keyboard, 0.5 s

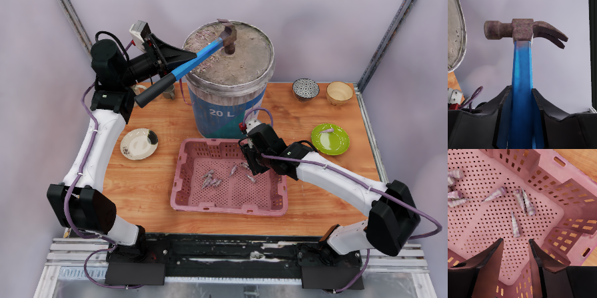R 85 820 435, -32 78 54, 85 -2 53, 32. L -89 474 544, 87 -10 47, 0 -98 -21, 25. Camera 968, -2 86 51, 100 2 0

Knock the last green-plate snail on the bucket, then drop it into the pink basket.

R> d26 r2 w16 k3 e7 j2 L> r1 x25
